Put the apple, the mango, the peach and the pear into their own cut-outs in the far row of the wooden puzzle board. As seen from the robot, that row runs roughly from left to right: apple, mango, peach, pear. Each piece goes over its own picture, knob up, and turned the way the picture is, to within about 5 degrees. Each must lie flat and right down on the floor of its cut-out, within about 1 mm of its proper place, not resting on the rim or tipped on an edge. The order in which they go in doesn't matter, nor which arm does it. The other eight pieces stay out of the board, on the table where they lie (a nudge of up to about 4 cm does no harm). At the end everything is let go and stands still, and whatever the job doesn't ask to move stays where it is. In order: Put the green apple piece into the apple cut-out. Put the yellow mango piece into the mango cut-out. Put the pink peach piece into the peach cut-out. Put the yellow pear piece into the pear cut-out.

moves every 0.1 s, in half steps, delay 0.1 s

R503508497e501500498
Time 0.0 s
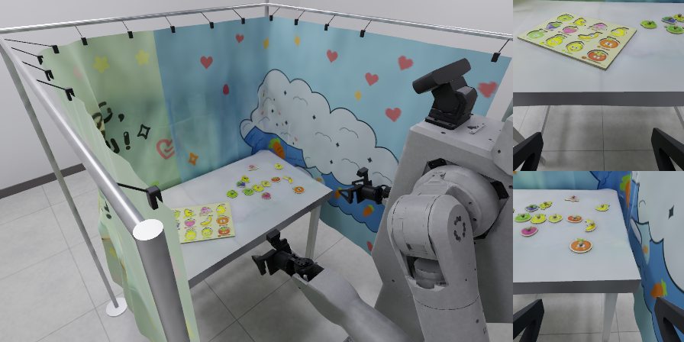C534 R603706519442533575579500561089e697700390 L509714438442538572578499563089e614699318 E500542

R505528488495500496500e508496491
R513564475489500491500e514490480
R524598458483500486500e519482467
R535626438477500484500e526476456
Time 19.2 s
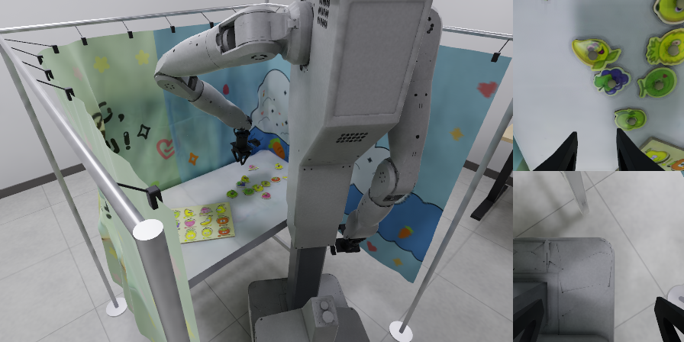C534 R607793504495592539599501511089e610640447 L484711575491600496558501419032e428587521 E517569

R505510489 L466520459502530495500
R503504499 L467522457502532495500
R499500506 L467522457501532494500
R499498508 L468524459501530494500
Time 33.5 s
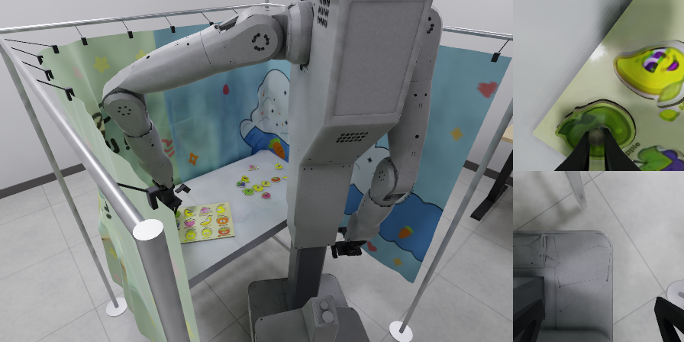C534 R609795501495592538599500511089e610641449 L410737511501599514575508434012e409584459 E517569

L500504504
L499498502499500502514
L500494496
L500490496499500502506
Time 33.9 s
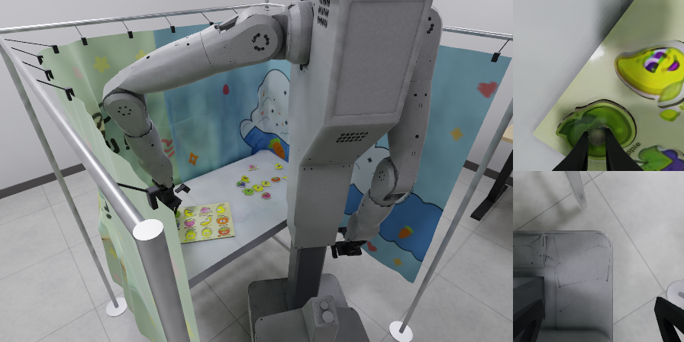C534 R609795501495592538599500511089e610641449 L409737512501599514575508434019e409584459 E517569

L501484494
L502470496498500499508
L497458497497500501510
L493468497497498501507
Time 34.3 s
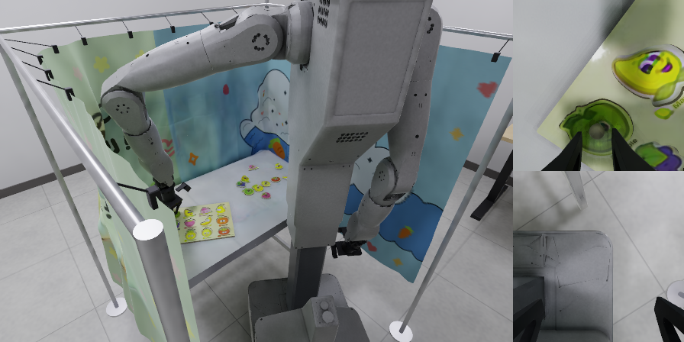C534 R609795501495592538599500511089e610641449 L411734512501599514575508434027e409582459 E517569

L493484497
L496494498
hold
hold
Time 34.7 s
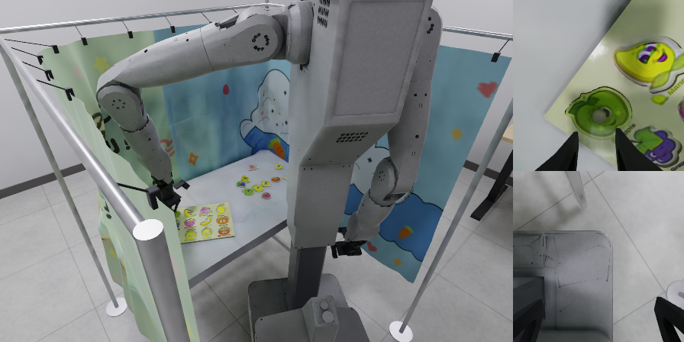C534 R609795501495592538599500511089e610641449 L409732511501599513575508434030e407579458 E517569

L504480502500504500500
L505462504500508500500
L525460522497512501500
L536470538497514503500
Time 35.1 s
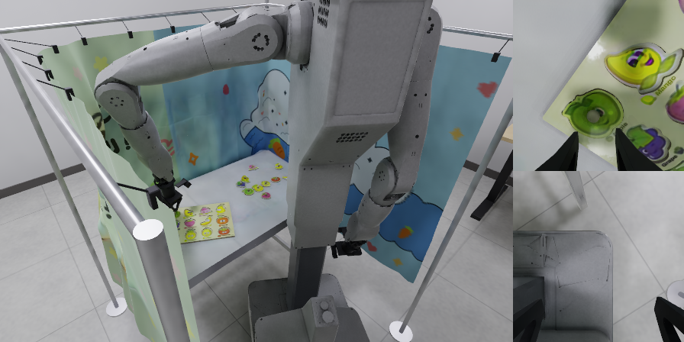C534 R609795501495592538599500511089e610641449 L411729510501599511573507432030e406577458 E517569

L540480544500512500500
L554488552502512496500
L552492549498512499500
L557492554498514499500
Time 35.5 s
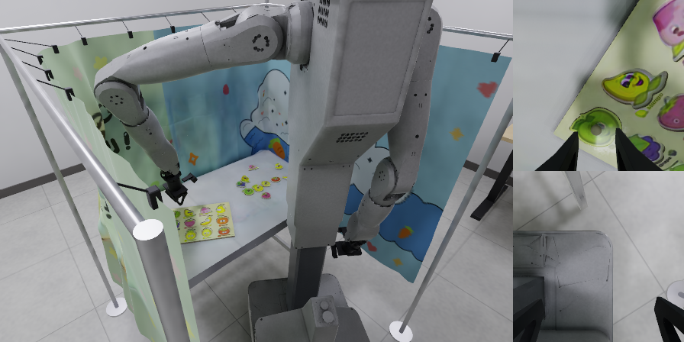C534 R609795501495592538599500511089e610641449 L418725517501600509568506427030e406576459 E517569

L564492557499514497500
L564492559500514500500
L558494556500514500500
L561494555500514500500
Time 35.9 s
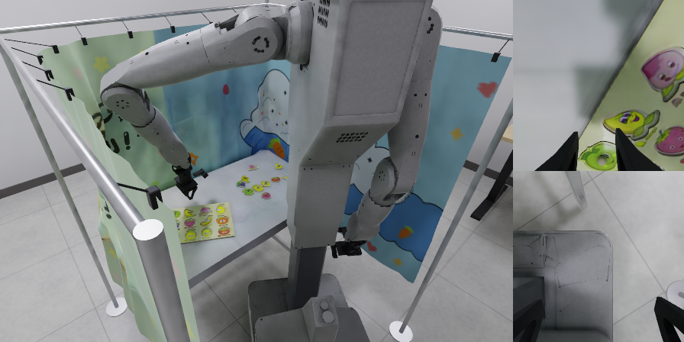C534 R609795501495592538599500511089e610641449 L428724527501600508561505421030e408581463 E517569

L563494556498514499500
L562494554498514499500
L562492558500514500500e520536524
L562492558500516500500e522536525
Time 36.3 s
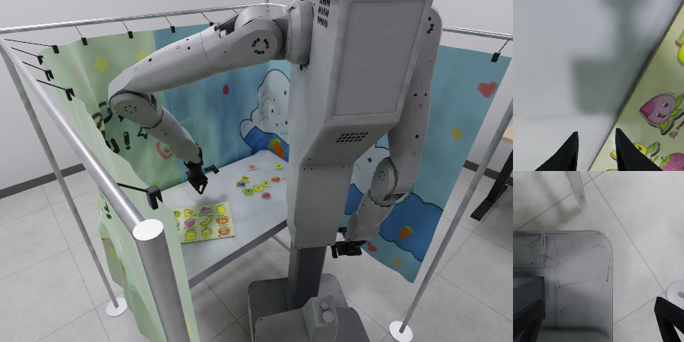C534 R609795501495592538599500511089e610641449 L439724536501600506553504415030e410587468 E517569

L562496554500514500500
L565500542496514498500
L562496552498514499500
L557492560500514500500
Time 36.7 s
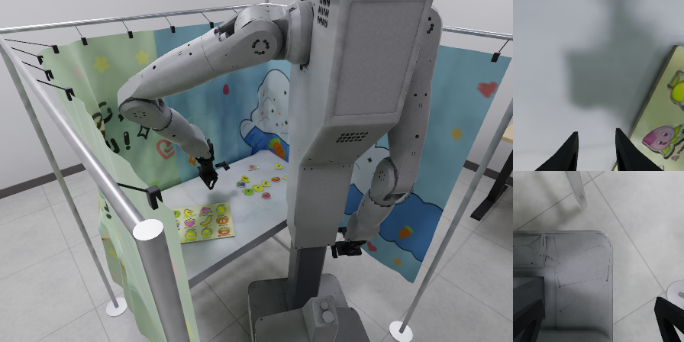C534 R609795501495592538599500511089e610641449 L450724544502600503544502410030e414593474 E517569

L556490566502514501500
L556492562501514503500
L556494556499514502500
L559496555500514500500
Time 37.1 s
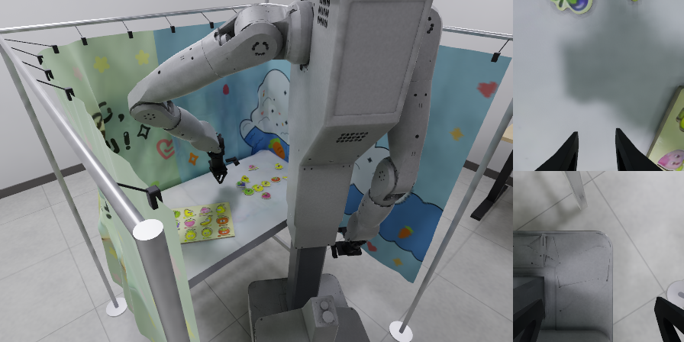C534 R609795501495592538599500511089e610641449 L461723555501600503535502407030e419598482 E517569

L557494560499514502500
L553494558499512502500
L558494561500514500500
L557494558500514500500
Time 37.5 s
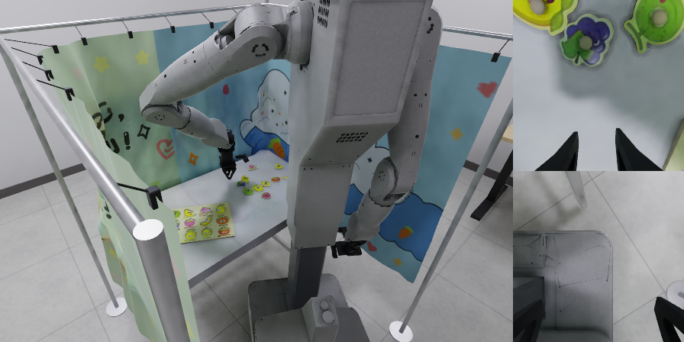C534 R609795501495592538599500511089e610641449 L471723564501600501527501404030e424603491 E517569

L553496554499514502500
L535496540502508501500e526516525
L527500532502506501500e524516519
L524506526500506500500
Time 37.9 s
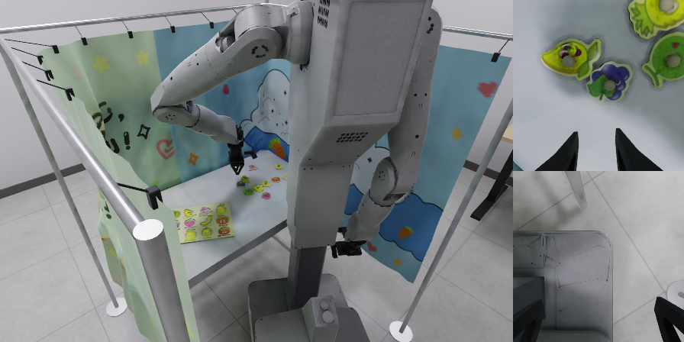C534 R609795501495592538599500511089e610641449 L480722574500600502520501402030e430606499 E517569

L522514514497508501500
L526508516499508502500
L520504513500506500500
L512502518
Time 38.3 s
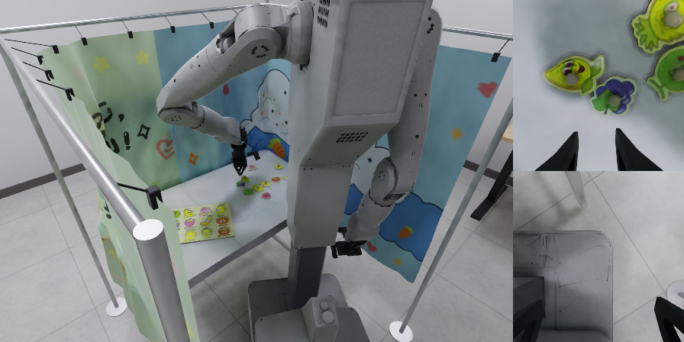C534 R609795501495592538599500511089e610641449 L484725575499600499516500401030e433609502 E517569

L503506512
L502510510
L505512509
L508512506
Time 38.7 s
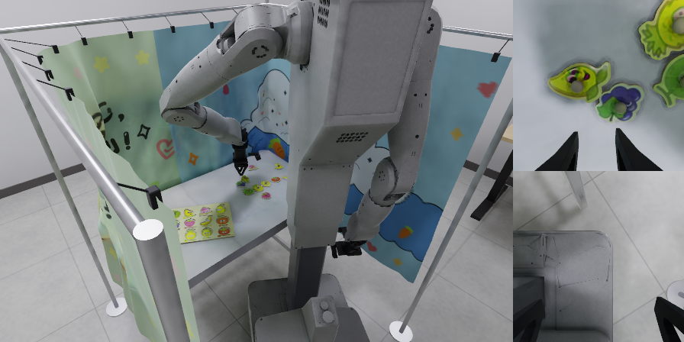C534 R609795501495592538599500511089e610641449 L485727576499600499516500401030e435610503 E517569

L507508505
L505502504
hold
hold
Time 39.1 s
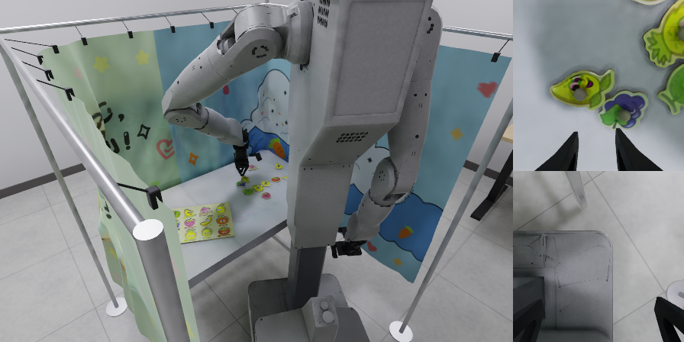C534 R609795501495592538599500511089e610641449 L486728577500600500516500401030e437611504 E517569

hold
L504506511
L507514518
L512522516
L518524514
L516526514
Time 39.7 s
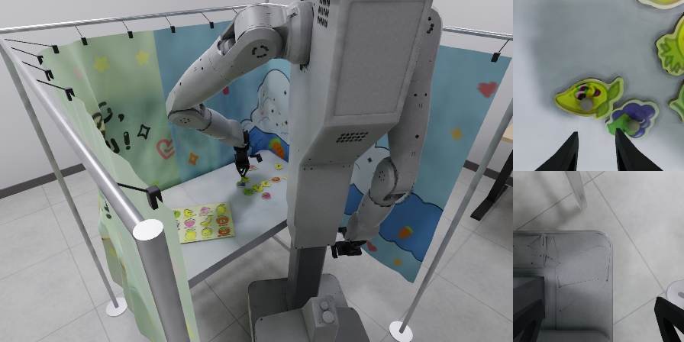C534 R609795501495592538599500511089e610641449 L487732580499600500516500401030e440613506 E517569

L514528513
L511524509
L510518507
L507510503
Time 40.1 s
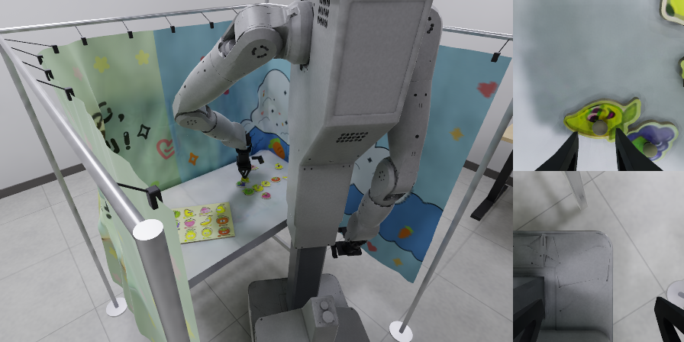C534 R609795501495592538599500511089e610641449 L489736583500600500516500401030e445616508 E517569

L504506502
L502502501500500500469
L500500500500500500469
L500498500500500500483
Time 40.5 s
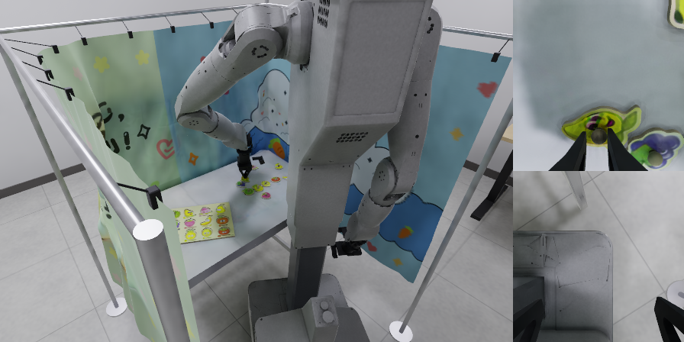C534 R609795501495592538599500511089e610641449 L489737584500600500516501401014e446616509 E517569

L500498500500500500489
L500498500500500500489
L500498500500500500489
L498492504
L498486505
L497478503
L498470499
L494460499
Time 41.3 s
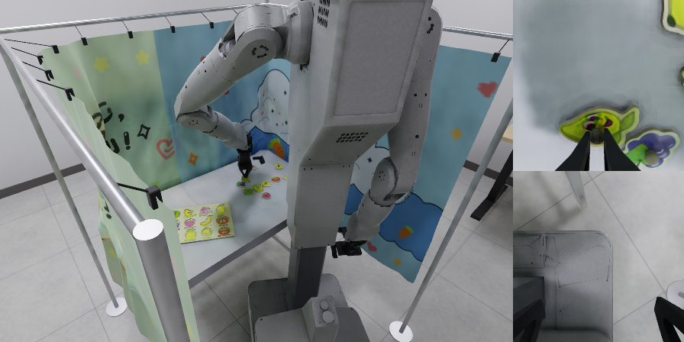C534 R609795501495592538599500511089e610641449 L490736583500600500515500401011e446616509 E517569

L492454503
L492468503
L494484504
L496494500
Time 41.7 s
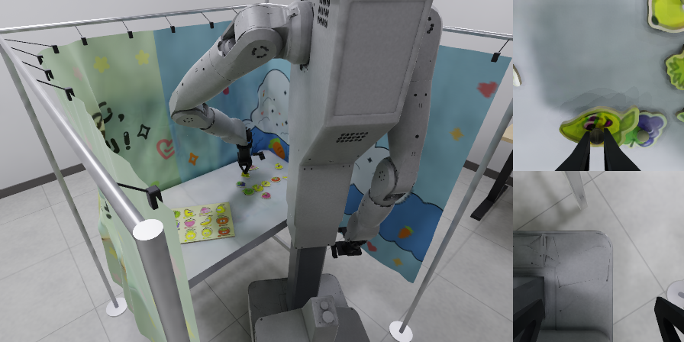C534 R609795501495592538599500511089e610641449 L490730583500600500515500401011e442613508 E517569

L496496498
L496496498
L498496499
L497496501
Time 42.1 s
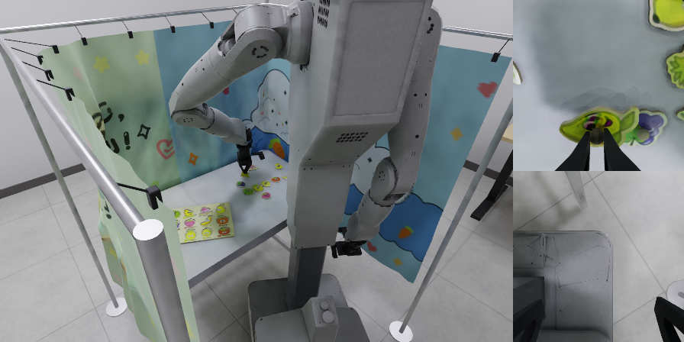C534 R609795501495592538599500511089e610641449 L490730583500600500516500401011e442613508 E517569

hold
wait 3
L497482497
L494466493
L475470473
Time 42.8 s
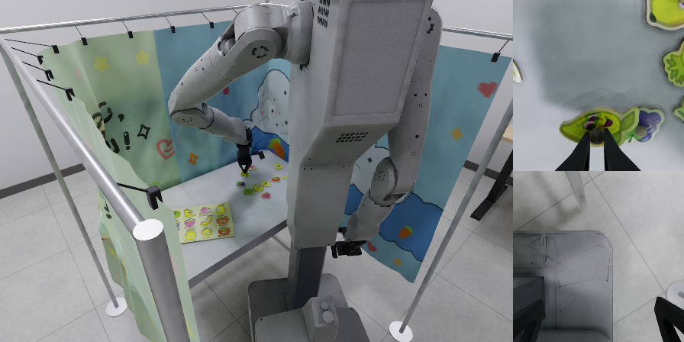C534 R609795501495592538599500511089e610641449 L490728582500600500516500401011e440612507 E517569

L454480456
L457494459
L456502452
L461504444
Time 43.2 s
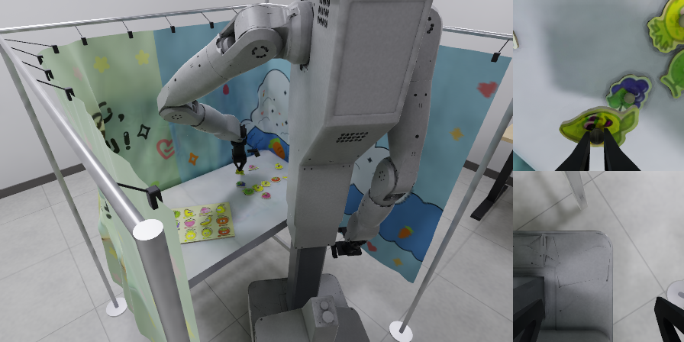C534 R609795501495592538599500511089e610641449 L482723578499600501515502401011e433608502 E517569

L464502443
L452504440498496499490
L451502439501494498490
L457502439499494497490
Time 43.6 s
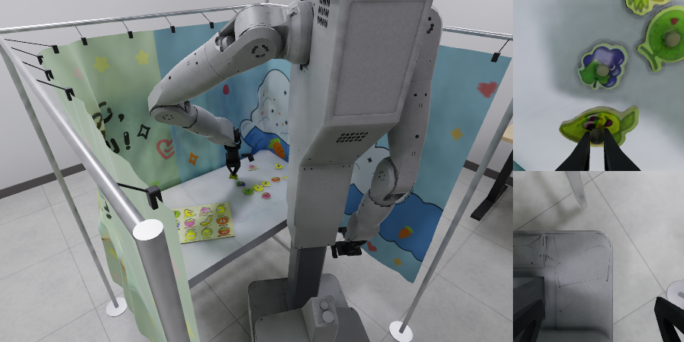C534 R609795501495592538599500511089e610641449 L475724569499600501516502401011e427605495 E517569

L456504437499490497490
L454504440502486496490
L459504440502486496490e478484442
L453506433500486496490e477482439
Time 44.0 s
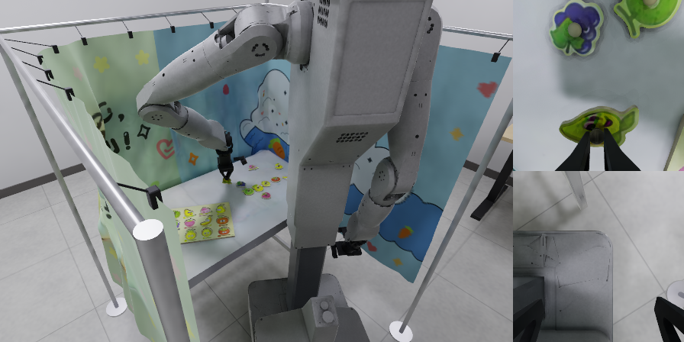C534 R609795501495592538599500511089e610641449 L466724559500600503524503403011e421601486 E517569

L455508430500484496490
L459508434500484496490
L455506434500484496490
L455504434502482495490
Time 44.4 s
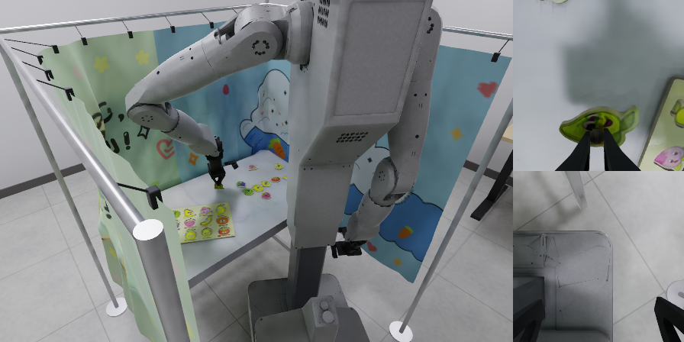C534 R609795501495592538599500511089e610641449 L457725548503600504534503406011e417597476 E517569

L456504441502484496490
L453506433501484498490
L456506437502482496490
L463506440502484495490
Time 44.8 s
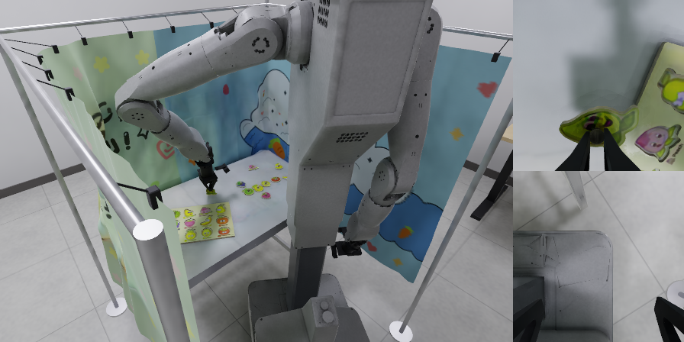C534 R609795501495592538599500511089e610641449 L449725539504600508545505411011e413592468 E517569

L453508438502486496490
L452508440501486498490
L455508443501486498490
L462512453501490498490
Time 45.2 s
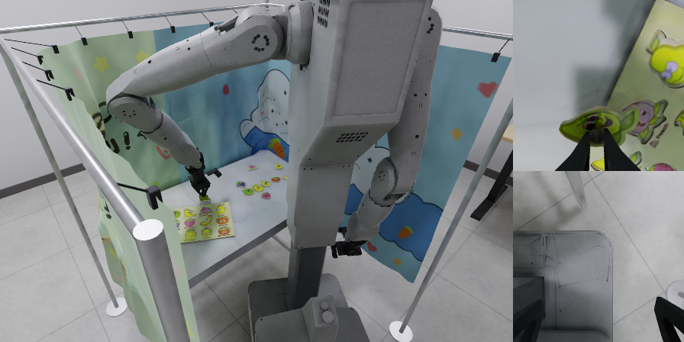C534 R609795501495592538599500511089e610641449 L441726529506599510554505416011e410587462 E517569

L468514464500494500490
L475514473
L481510479501496498490
L488508484
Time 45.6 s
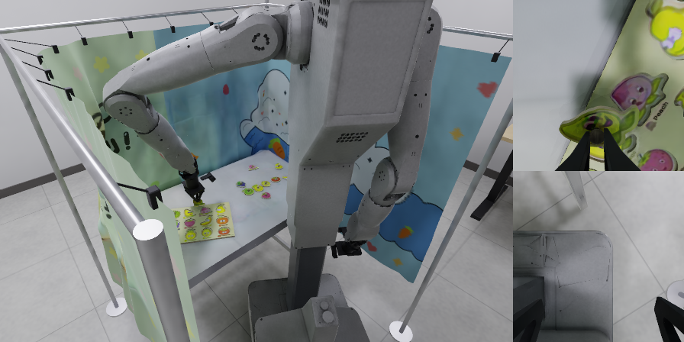C534 R609795501495592538599500511089e610641449 L436728523506599511557505418011e410585460 E517569

L486508483
L488508488
L488508488
L488510488
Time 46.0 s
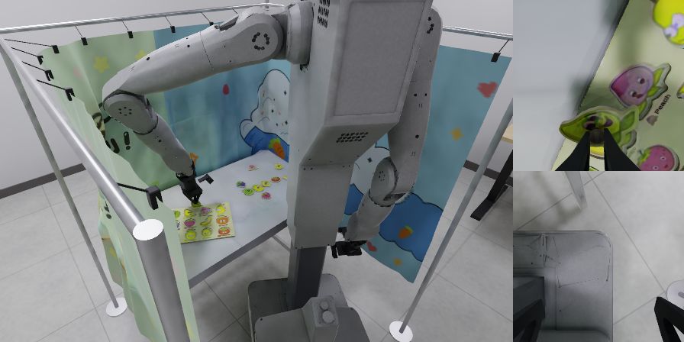C534 R609795501495592538599500511089e610641449 L434729521507599511558505418011e410584459 E517569

L489510486e505506489
L493508490e505506489
L500508485
L507506488
